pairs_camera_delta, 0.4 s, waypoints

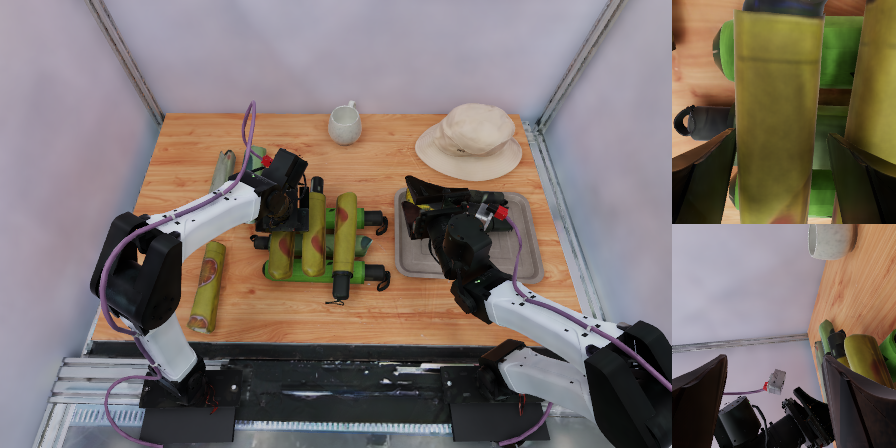R 155 -62 786, -14 -78 61, 4 61 79, 70. L -117 8 907, 3 9 100, 100 -1 -3, 67. Camera 859, -2 -51 -86

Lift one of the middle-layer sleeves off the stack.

R: position x=+0 y=+0 z=+0 rotation rx=+0.2 ry=-0.3 rz=+0.1 grip=+1 | L: position x=-2 y=+3 z=+4 rotation rx=-1.2 ry=-0.4 rz=+0.4 grip=-40
